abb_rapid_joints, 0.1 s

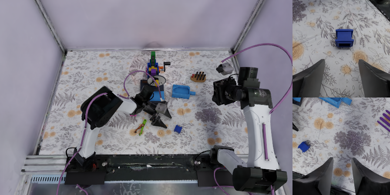R joints -7 58 67 -61 -18 -21, 237 -295 239, 62 23 -75, 34 -94 -1, 33. L joints -43 120 58 23 68 37, 209 -92 40, -42 -87 -26, -90 44 -2, 58. Camera -192 20 958, 51 0 -86, -1 -100 0
T_ROB_R: MoveAbsJ [-7.3,58.1,67.3,-61.5,-18.0,-20.8], vmax, fine, tool0;
T_ROB_R: g_MoveTo 33.2;
T_ROB_L: MoveAbsJ [-43.4,120.4,57.9,23.4,67.6,37.2], vmax, fine, tool0;
T_ROB_L: g_MoveTo 58.2;

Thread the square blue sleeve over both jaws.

T_ROB_R: MoveAbsJ [-7.3,58.3,67.3,-60.8,-18.1,-21.0], vmax, fine, tool0;
T_ROB_R: g_MoveTo 33.5;
T_ROB_L: MoveAbsJ [-43.7,120.4,57.6,22.8,67.8,36.9], vmax, fine, tool0;
T_ROB_L: g_MoveTo 58.0;
